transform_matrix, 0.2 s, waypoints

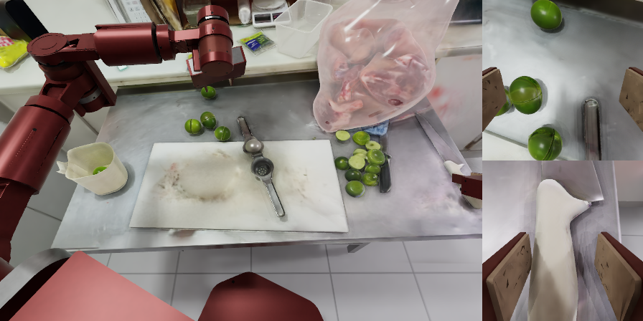R 670 -342 21, 57 28 -77, 45 -90 0, 39. L 646 375 159, 37 33 -87, 66 -75 0, 71. Base. Head 25 58. Camera 173 34 611, 46 30 -84, 42 -90 -9
right matrix: 0.692 0.445 0.568 0.670 0.347 -0.895 0.279 -0.342 0.633 0.004 -0.774 0.021; gripper: 0.039
left matrix: 0.648 0.663 0.374 0.646 0.575 -0.748 0.330 0.375 0.499 0.001 -0.867 0.159; gripper: 0.071
base: 0.000 0.000 0.000
head: 0.441 1.012

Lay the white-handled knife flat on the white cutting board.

right matrix: 0.684 0.447 0.577 0.665 0.352 -0.894 0.277 -0.346 0.640 0.014 -0.769 0.034; gripper: 0.000
left matrix: 0.647 0.664 0.374 0.646 0.576 -0.748 0.330 0.375 0.499 0.002 -0.867 0.159
head: 0.440 1.011
